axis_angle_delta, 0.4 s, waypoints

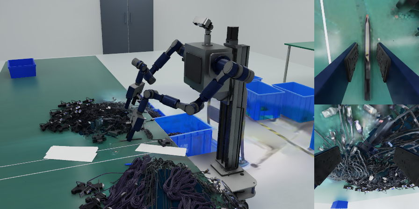R 432 -284 116, 26 -26 -93, 70 71 0, 86. L 526 24 16, 40 -6 -92, -14 -99 0, 29. Camera 938 1682 857, -32 -88 -34, -94 34 0

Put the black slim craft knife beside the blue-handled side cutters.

right position: 0.0 0.0 0.0; rotation: -0.86 0.49 -0.12 0.3
left position: 0.0 0.0 0.0; rotation: 0.51 -0.11 -0.85 0.4; gripper: 0.0
